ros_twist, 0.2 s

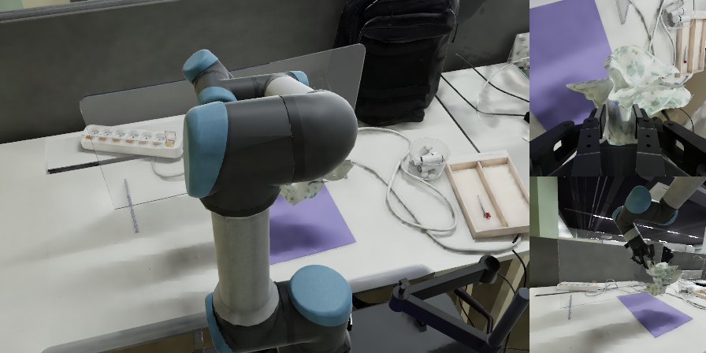R 416 -40 251, -20 -55 -81, -25 -77 59, 29. Camera -478 237 1140, 67 -18 -72, -27 -96 0

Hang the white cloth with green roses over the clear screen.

twist: {linear: {x: 0.013, y: 0.034, z: 0.222}, angular: {x: 0.05, y: -0.01, z: 0.27}}
gripper: {position: 0.000}
